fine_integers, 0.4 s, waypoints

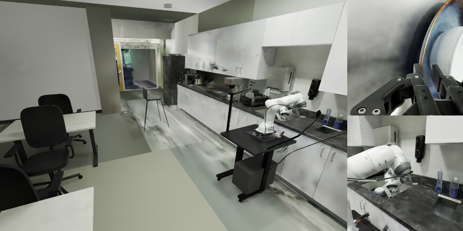R 549 279 -105, 1 76 -65, 3 65 76, 22. Camera -1986 -1243 895, 42 84 -35, 90 -45 0
54937,27875,-10496,458,28498,13211,2162

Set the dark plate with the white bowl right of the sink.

55297,30333,-13071,299,28408,13216,2093
